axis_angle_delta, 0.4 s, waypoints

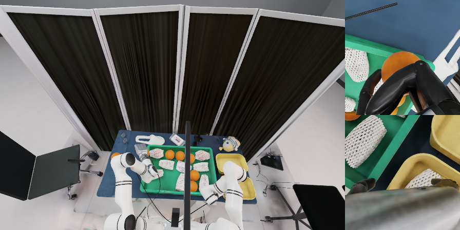R 311 -344 107, 29 20 -93, 58 -82 0, 89, tips -16 74 138, -22 151 140, -26 81 85, -45 81 83, -54 83 61. L 474 268 162, 18 -12 -98, 93 36 13, 73, tips 15 80 132, 28 142 140, 27 81 83, 47 80 82, 56 81 61. Camera -63 30 1229, 67 3 -75, 7 -100 2

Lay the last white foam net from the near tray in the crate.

right position: -2.6 -5.7 0.0; rotation: -0.01 -0.02 -1.00 13.9; gripper: 9.6; thumb: 0.0 0.0 0.0; index: 0.0 0.0 0.0
left position: 0.2 -0.1 0.4; rotation: 0.20 -0.97 -0.15 0.5; gripper: 5.0; thumb: 0.0 0.0 0.0; index: 0.0 0.0 0.0
